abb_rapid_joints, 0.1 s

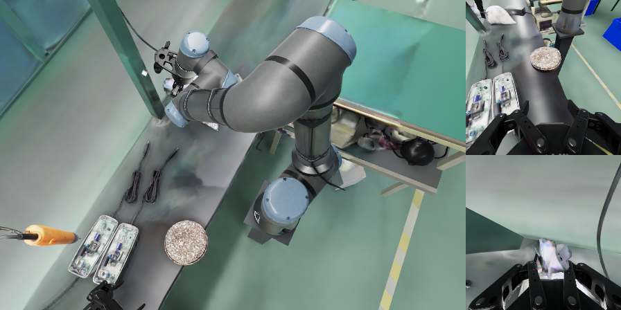R joints -104 -107 -124 -21 98 -24, 508 -534 49, 34 6 -94, 18 -98 0, 46. L joints -74 -73 -145 -72 61 126, 264 106 84, -15 -55 -82, -96 27 0, 87. Camera 49 -90 1073, 15 -29 -95, -89 -46 0
T_ROB_R: MoveAbsJ [-104.3,-107.3,-124.1,-20.6,98.3,-23.9], vmax, fine, tool0;
T_ROB_R: g_MoveTo 46.1;
T_ROB_L: MoveAbsJ [-73.7,-72.6,-144.8,-72.4,60.7,126.4], vmax, fine, tool0;
T_ROB_L: g_MoveTo 87.1;

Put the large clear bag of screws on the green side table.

T_ROB_R: MoveAbsJ [-105.1,-106.8,-126.4,-15.3,99.8,-23.8], vmax, fine, tool0;
T_ROB_R: g_MoveTo 6.7;
